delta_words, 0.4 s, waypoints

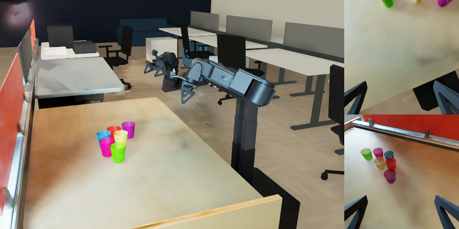R -129 450 1949, -65 49 -58, -67 -1 74, 100. L 57 466 1503, -35 93 3, 8 0 100, 99. Base. Camera 783, 0 34 94, 100 0 0

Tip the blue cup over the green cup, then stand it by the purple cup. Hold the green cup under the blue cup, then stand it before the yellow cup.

R right 0 tipaway 0 L right 1 up 1 tipaway 0 B520500500
